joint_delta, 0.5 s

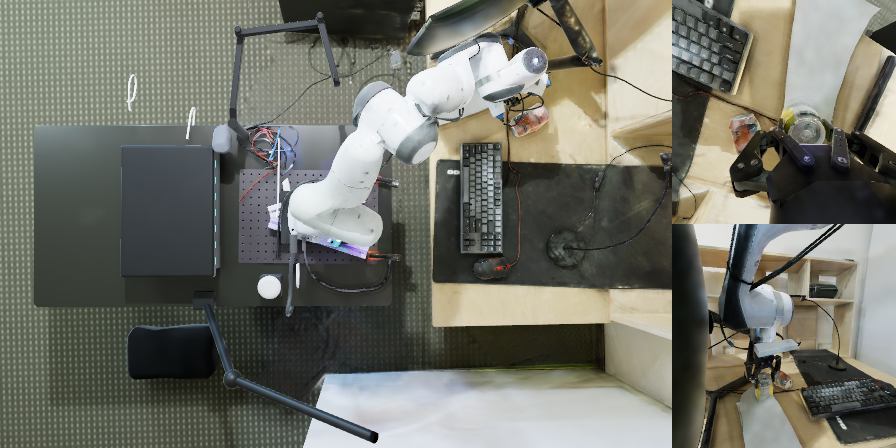R joints 67 37 -32 -106 26 135 -5, 502 396 93, 0 0 -100, -43 90 1, 66. Camera 4 -25 1945, 0 0 -100, 100 1 0

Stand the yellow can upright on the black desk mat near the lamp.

R507480490496487485506499
